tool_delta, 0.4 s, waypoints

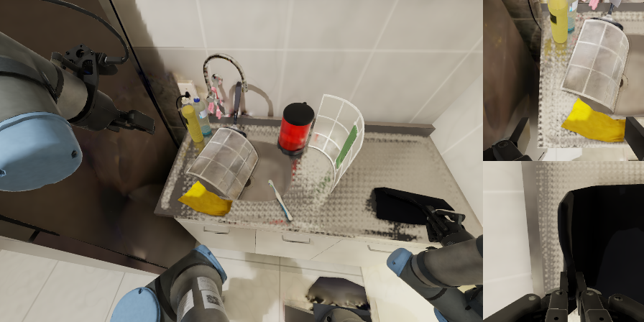R 596 655 233, 12 39 91, -10 92 -38, 9. L -280 335 339, 6 88 46, 99 0 -13, 88. Camera 745, -4 82 57, 100 5 0

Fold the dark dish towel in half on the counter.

R499523493494500502491
